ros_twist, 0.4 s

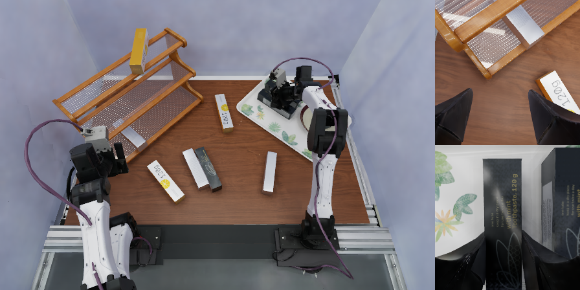R 587 -248 35, 49 53 -69, 75 -66 2, 37. L 222 364 174, 81 15 -57, 18 -98 0, 69. Camera -168 16 966, 49 -1 -87, 0 -100 1

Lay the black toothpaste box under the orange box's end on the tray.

right_twist: {linear: {x: -0.002, y: 0.006, z: 0.009}, angular: {x: 0.02, y: 0.00, z: 0.04}}
right_gripper: {position: 0.066}
left_twist: {linear: {x: 0.000, y: 0.000, z: 0.000}, angular: {x: 0.00, y: 0.00, z: 0.00}}
left_gripper: {position: 0.070}
